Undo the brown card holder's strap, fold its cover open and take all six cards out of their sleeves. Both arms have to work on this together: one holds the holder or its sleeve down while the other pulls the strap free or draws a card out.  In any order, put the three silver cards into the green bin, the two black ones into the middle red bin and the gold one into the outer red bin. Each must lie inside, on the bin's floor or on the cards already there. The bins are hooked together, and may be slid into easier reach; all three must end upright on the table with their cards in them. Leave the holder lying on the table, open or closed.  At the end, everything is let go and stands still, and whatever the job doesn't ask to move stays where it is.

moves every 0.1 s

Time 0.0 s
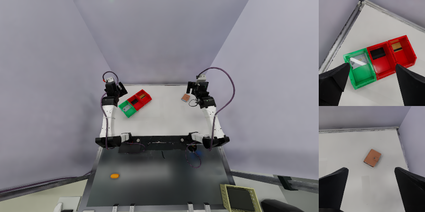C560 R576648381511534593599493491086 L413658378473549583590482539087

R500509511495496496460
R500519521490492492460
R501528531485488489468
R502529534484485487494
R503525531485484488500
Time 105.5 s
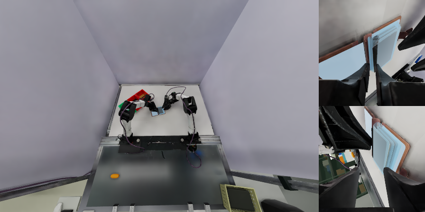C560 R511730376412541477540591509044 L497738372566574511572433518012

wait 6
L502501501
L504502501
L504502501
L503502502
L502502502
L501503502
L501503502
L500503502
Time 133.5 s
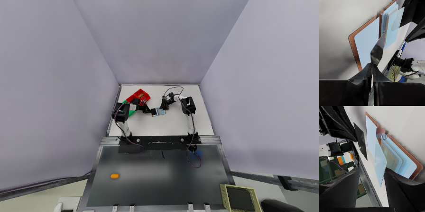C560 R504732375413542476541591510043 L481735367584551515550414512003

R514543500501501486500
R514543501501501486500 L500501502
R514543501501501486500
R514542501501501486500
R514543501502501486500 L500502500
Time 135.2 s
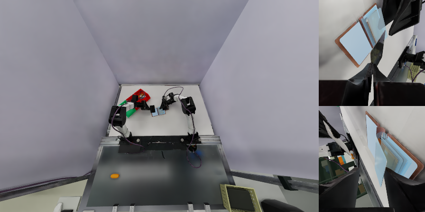C560 R505732374413543476542590509044 L477722370583551521555419479003

R490472499501501496500 L478489514528508513500
R479468498502500497500 L478490514528508514500
R469468496502500496500 L478490513528508514500
R463478495502500496500 L477490513528508515500
R462490495501501495500 L476490514527508515500
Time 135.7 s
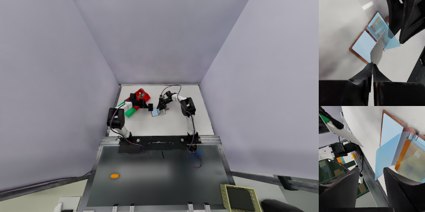C560 R496724371416547474546588510044 L472718374580552529559437450003

R464502498502502496500 L475490515527509516500
R465509502503503497500 L475490515527509517500
R470518505503503498500 L475490514526509518500
R474527506502503499500 L475490514526509518500
R482535506 L474489515526509518500
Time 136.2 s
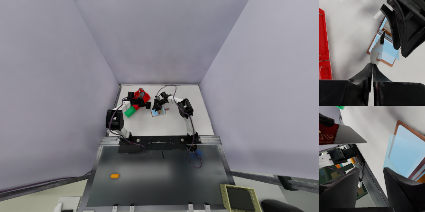C560 R484725368417550476548587513044 L466715379576554535559465427003

R488543505499502498500 L473490515525509518500
R494538503498502498500 L473490514524509519500
R497529502498502498500 L473489514524509520500
R498520501 L473489514524510520500
R499516501 L472489514524510520500
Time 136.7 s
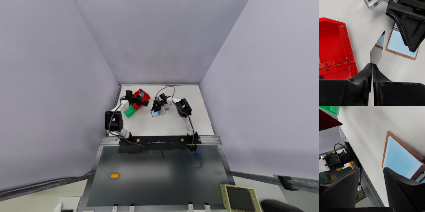C560 R482731369416550478549587512044 L459712384572556541552497414003

R503505501 L471489514523510521500
R507494501499500497500 L472489513522510521500
R517489504499500496500 L472489513522511522500
R527485507499500496500 L472489513522511522500
R537481512502500497500 L472491512520511522500
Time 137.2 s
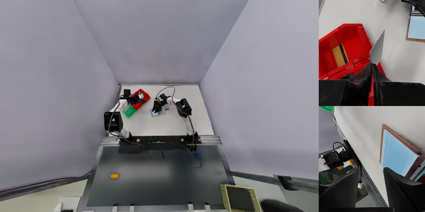C560 R485732368419553475552585509044 L452709389566559546537528411003

R546478518504500498500 L472493511518511522500
R538478516504500500500 L478494508514508518500
R537484514505499500500 L477498508513509519500
R536491510504497500500 L476501508512510520500
R538501509504497499495 L474502509513512522500
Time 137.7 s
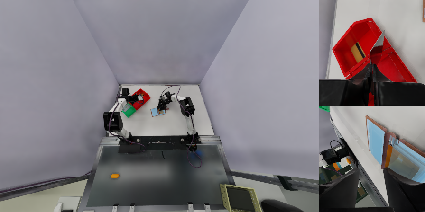C560 R499731373420556478555583510044 L447706393562562549517550415003

R537506510504497499495 L474504509512512522500
R530508509503498500495 L478508506508509519500
R519506505501498500495 L478511505507510519500
R509505502500498500495 L477509506508511520500
R505504501499498500495 L475508507510513522500
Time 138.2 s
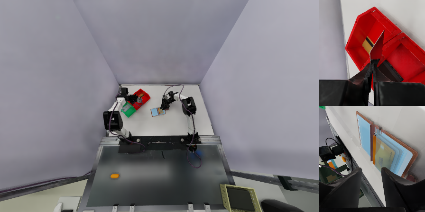C560 R507731375420557479555582513035 L441706396557566550494564423003

R504504501499499500495 L474508506510514523500
R504504502499499500495 L479508503507511518500
R503504502499499500495 L481507502506511518500
R503503502499500500495 L482506502505510517500
R503502501499500500495 L484506502504506516500
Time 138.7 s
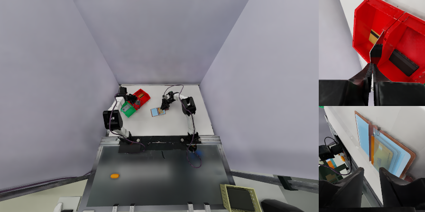C560 R507732375421557478555582514027 L437706398552569550471570434003

R503500501499500500495 L486507501502502512500
R502500501499500500495 L488508499500500508500
R500500501500500500495 L490507498499499506500
R499500499500500500495 L491507498498499505500
R499499499500500501495 L491507497498498504500
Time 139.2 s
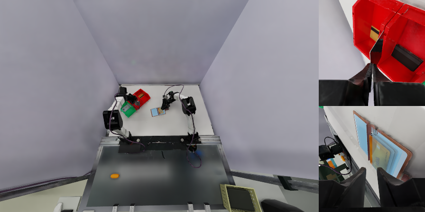C560 R508732376421557478555582513019 L435706399548571551465569437003

R499499499500500501495 L492507497498498503500
R499499499500500501495 L494506497497499502500
R499499499500500500495 L496506497497499501500
R499499499500500500495 L499505497
R499499499500500500495 L501503498
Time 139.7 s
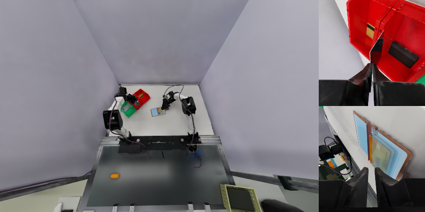C560 R508732376421557478555582513010 L433708398546573551464567435003

R499500499500500500495
R499500499500500500495
R499499499500500500495
hold
hold
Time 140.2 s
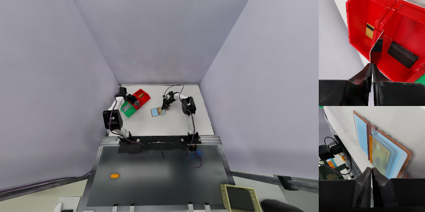C560 R508732376421557478555582513000 L433708398546573550464567435003

hold
L496499499501498502500
R500500500500500500508 L491499498502496504500
L488499498503494506500
L490497498503494505500
L489492499505494505500
L489487501506494505500
